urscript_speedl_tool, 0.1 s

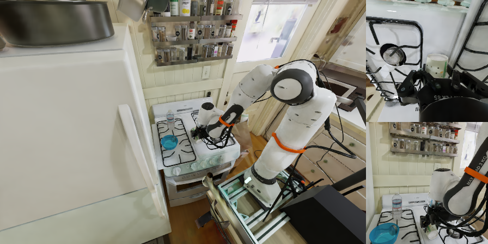R 125 763 674, -6 98 17, -95 0 -32, 67. Camera 799, 1 67 74, 100 -1 0

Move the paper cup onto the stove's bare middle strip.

speedl(in_tool([0.000, 0.000, 0.000, 0.00, 0.00, 0.00]), a=5)
rq_move(57)
